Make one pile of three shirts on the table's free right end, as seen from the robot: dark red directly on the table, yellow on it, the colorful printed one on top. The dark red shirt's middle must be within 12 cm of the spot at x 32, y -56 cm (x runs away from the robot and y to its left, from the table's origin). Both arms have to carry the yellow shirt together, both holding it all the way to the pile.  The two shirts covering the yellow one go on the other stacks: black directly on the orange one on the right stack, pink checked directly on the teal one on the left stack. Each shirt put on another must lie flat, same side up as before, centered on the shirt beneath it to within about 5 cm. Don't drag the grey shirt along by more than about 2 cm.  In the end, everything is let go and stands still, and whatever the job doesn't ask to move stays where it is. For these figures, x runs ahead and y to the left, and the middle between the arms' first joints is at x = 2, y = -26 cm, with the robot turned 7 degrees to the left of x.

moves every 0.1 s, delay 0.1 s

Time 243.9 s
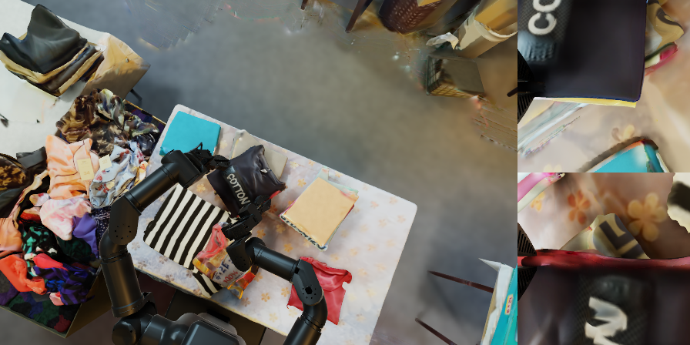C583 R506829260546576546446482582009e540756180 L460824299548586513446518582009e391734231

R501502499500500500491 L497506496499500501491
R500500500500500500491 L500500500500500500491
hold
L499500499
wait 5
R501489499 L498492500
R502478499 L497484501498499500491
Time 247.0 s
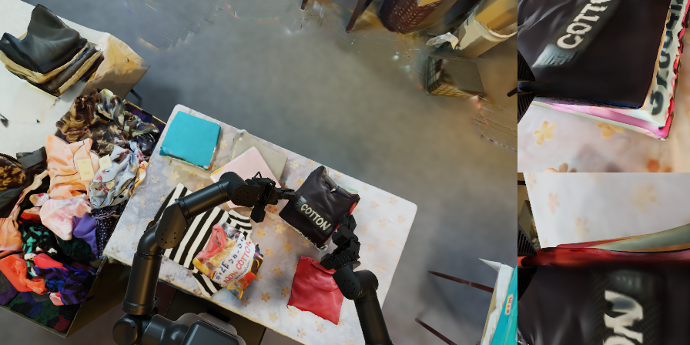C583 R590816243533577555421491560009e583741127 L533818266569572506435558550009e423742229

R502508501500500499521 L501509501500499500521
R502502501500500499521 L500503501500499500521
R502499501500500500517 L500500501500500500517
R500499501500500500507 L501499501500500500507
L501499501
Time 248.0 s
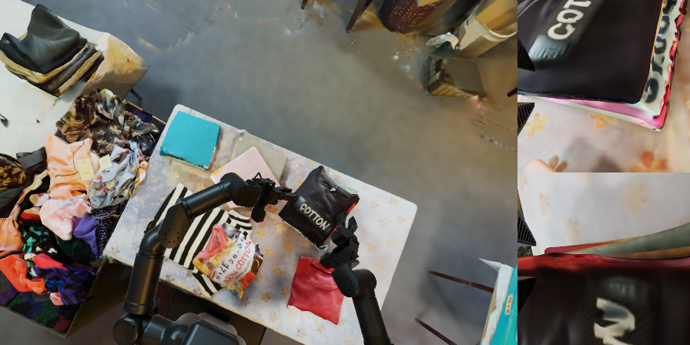C583 R590820244533577555421491561028e583743127 L533821266569572506435557549029e424744229

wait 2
R500498500 L500490500500500500506
R500497499 L500480500500500500506
R500494498 L497470503501500500511
R500493498 L493466505502501500509
R499491498500500500505 L475474513506503502509
R498489497500500500505 L460483520509504504505
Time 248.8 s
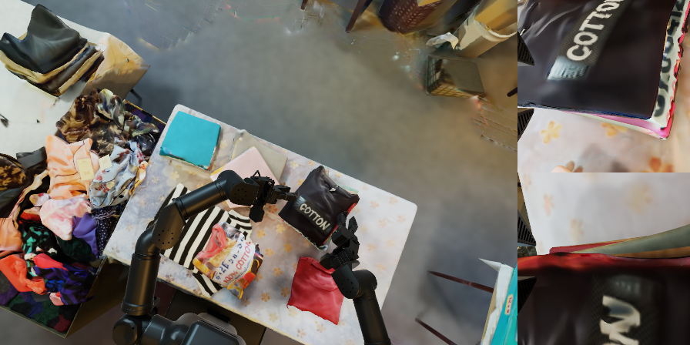C583 R590818243534576555421491561028e583743127 L531812266568573506435557550039e422739229

R498487496500500500506 L447496525511506506500
R498486496 L442502526512507507500
R498486497 L438506527512506507500
R498486497 L439507526512507506500
R499487497500500501505 L439509525512507507500
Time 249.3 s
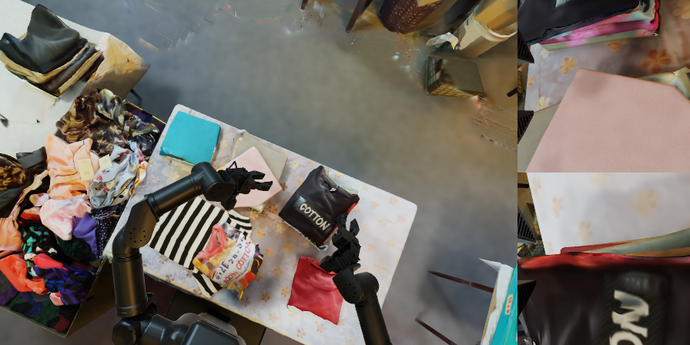C583 R589811242534576555421491561035e583741124 L501810280561578515437537568044e402731231

R499488497500500501505 L439509525511506507500
R500488497500500500505 L442510525511507506500
R499490497 L443511525511506506500
R499491498 L451514520509505505500
R499492498 L459516517508505504500
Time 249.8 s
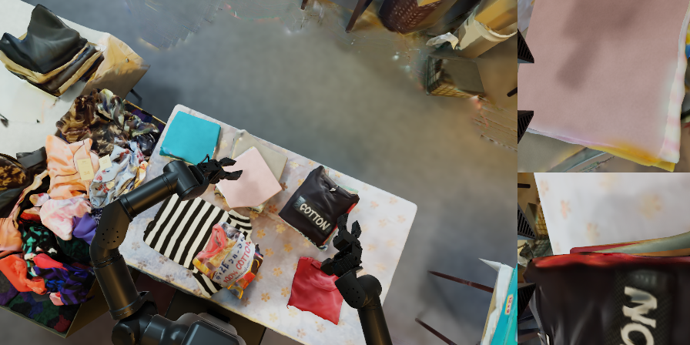C583 R588806240533577555421491561041e583739123 L470816294554581525443514581044e385729229

R499493498 L474522510505503503500
R499494498 L485526505503501502500
R499495498 L495525500
R499496498 L496521499
R500498498 L499510500
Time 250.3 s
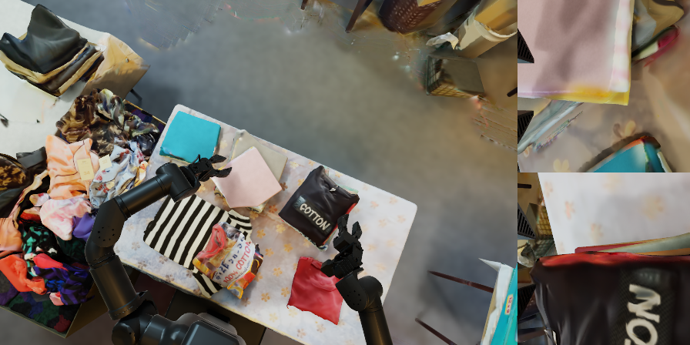C583 R588802240533577555421491561041e583739122 L460827297552581528446506584044e379733229

L499503501
hold
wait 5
L499502501
L498503502
L497505502
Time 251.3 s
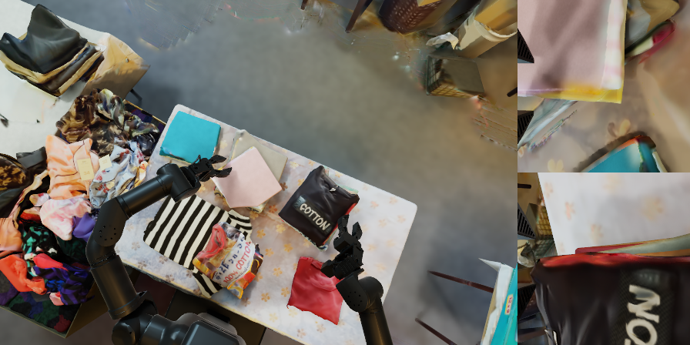C583 R588802239533577555421491561041e583739122 L460829298552581529446505584044e379734229

L498505502
L499506500
L500507499
L500506499
L500506499
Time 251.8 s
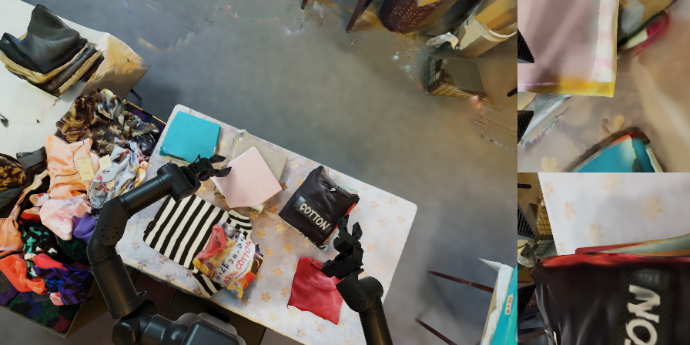C583 R588802239533577555421491561041e583739122 L459831299552581529445505584044e380735229

L500507499
L500500500
L500500500500500500500
hold
hold
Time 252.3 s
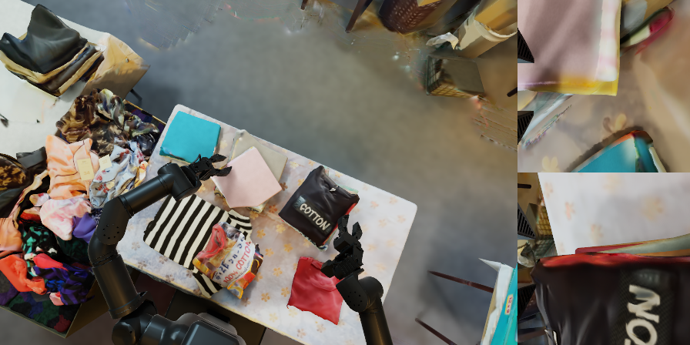C583 R588802239533577555421491561041e583739122 L460832300552580529445505584044e380736229

L500502498500500500460
L500502498500500500460
L498503499499500500466
L497505499499500501484
L497505499500500501492
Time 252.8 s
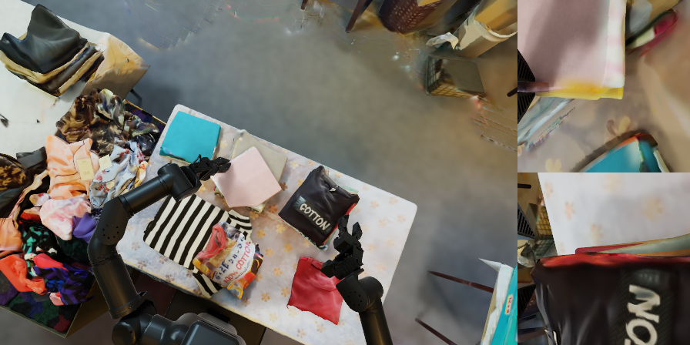C583 R588802239533577555421491561041e583739122 L461831300553580529446505584009e380736229

L497504499500500501492
L497504499499500501492
L497504499
L497504499
L497504499
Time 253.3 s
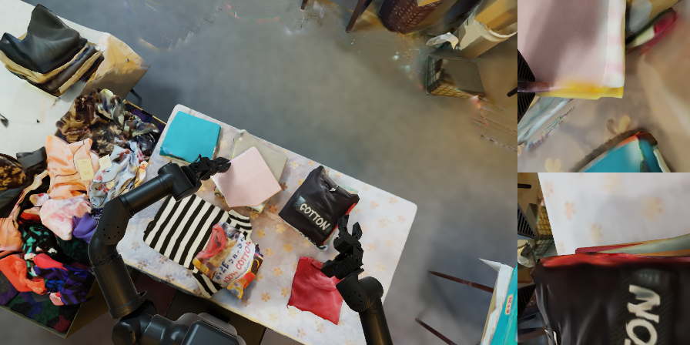C583 R588802239533577555421491561041e583739122 L461831300553580529446505584009e380735229

L497504499
L497504499
L498494498
L498484497501499501492
L501464497502499502492
L505447496
L500436504503494501492
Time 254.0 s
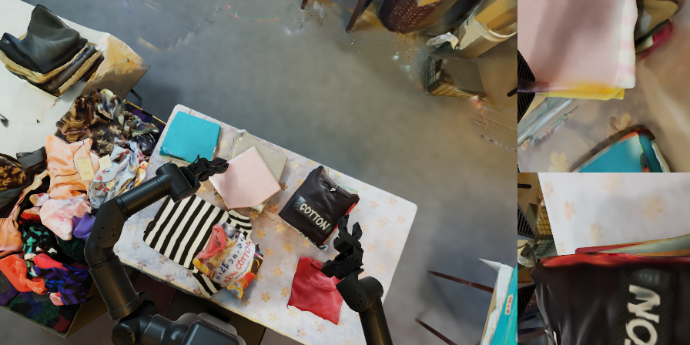C583 R588802239533577555421491561041e583739122 L459824298549582530445503583009e379731228

L491434510504488502492
L479438518504481502492
L469442525504474502492
L460450529504472503492
L457456531505472503492
